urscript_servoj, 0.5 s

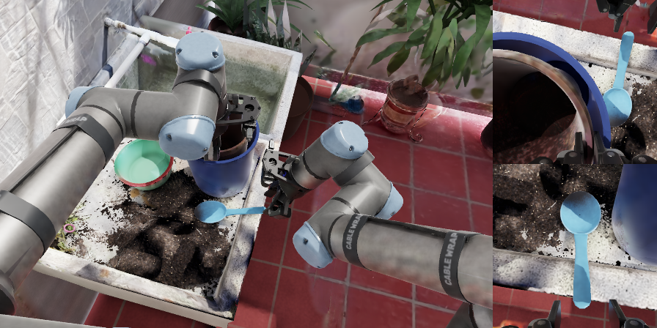R joints -51 -96 -132 -22 105 -39, 422 -43 100, 10 41 -91, 98 -18 2, 48. L joints -101 -94 -104 -66 91 84, 497 79 224, 11 -1 -99, -99 9 -11, 13. Camera 1 42 884, 57 -4 -82, -7 -100 0
servoj([-0.8869, -1.6755, -2.2956, -0.3918, 1.8361, -0.6752]) # right
rq_move(116) # right
servoj([-1.7593, -1.6380, -1.8124, -1.1501, 1.5887, 1.4654]) # left
rq_move(218) # left

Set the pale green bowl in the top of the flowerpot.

rq_move(115) # right
servoj([-1.7590, -1.6364, -1.8197, -1.1425, 1.5888, 1.4657]) # left
rq_move(178) # left
